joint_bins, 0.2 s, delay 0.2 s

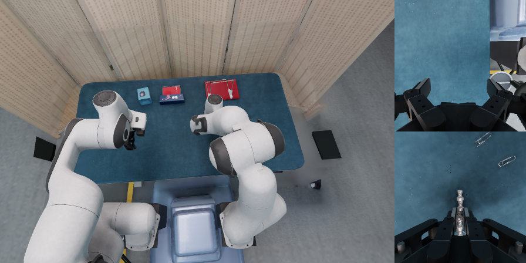R joints 27 23 -12 -133 10 154 78, 502 -128 35, -1 -1 -100, -90 43 0, 10. L joints -1 -40 0 -153 -1 113 46, 334 242 312, -1 -1 -100, -100 3 1, 85. Camera 5 -21 1149, 39 -2 -92, -2 -100 2

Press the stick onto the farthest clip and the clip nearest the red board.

128 127 128 127 127 128 127 0 128 128 128 128 128 128 128 255
